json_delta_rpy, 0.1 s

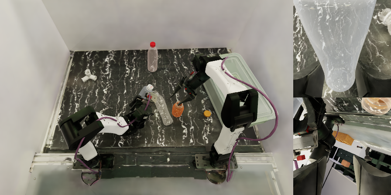R 255 -110 199, -22 64 -74, -57 -70 -44, 47. L 309 81 90, 96 -6 -27, -20 -84 -50, 44. Camera -171 19 944, 50 2 -86, 0 -100 -2

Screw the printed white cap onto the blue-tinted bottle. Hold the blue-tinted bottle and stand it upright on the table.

{"right": {"position": {"x": 0.9, "y": -1.1, "z": -0.8}, "rotation": {"roll": -0.9, "pitch": -0.7, "yaw": 1.1}, "grip": 0.55}, "left": {"position": {"x": 13.8, "y": 5.4, "z": 2.0}, "rotation": {"roll": -2.0, "pitch": 0.8, "yaw": -0.9}, "grip": 0.00}}
